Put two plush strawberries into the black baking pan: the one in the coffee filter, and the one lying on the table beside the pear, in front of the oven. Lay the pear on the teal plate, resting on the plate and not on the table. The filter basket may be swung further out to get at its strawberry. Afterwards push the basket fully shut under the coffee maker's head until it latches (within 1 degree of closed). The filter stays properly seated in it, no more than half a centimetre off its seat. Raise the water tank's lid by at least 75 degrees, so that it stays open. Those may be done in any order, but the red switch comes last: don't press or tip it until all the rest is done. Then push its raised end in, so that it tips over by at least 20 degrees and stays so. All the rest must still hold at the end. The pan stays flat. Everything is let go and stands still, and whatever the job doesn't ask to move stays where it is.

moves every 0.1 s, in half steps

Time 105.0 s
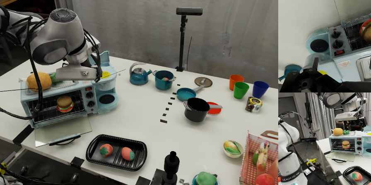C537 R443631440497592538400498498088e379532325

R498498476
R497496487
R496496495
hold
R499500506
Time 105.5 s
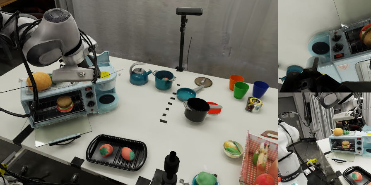C537 R443630437500593537400501498088e375533322

R502502506
R502502506
R502502506
R501502507
R501502507
R499502508
R501502507
R499502508
R501502507
R501502507
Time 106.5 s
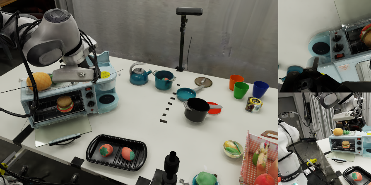C537 R443630437500593537400501498088e375533322

R501500507
R501500507
R501498507
R499498506
hold
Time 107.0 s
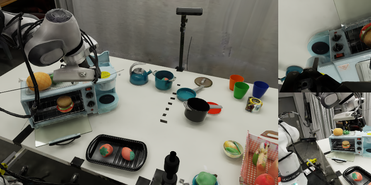C537 R443630438499593537400500498088e376533323

hold
hold
hold
hold
hold
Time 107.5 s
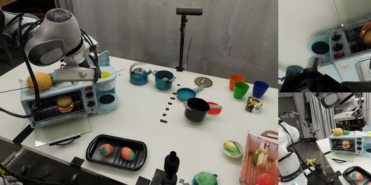C537 R443630438499593537400500498088e377533323

hold
hold
hold
hold
hold
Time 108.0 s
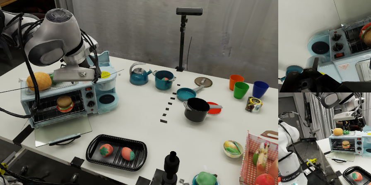C537 R443630438499593537400500498088e377533323

hold
hold
hold
hold
hold
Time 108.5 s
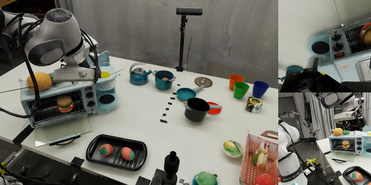C537 R443630438499593537400500498088e377533323

done
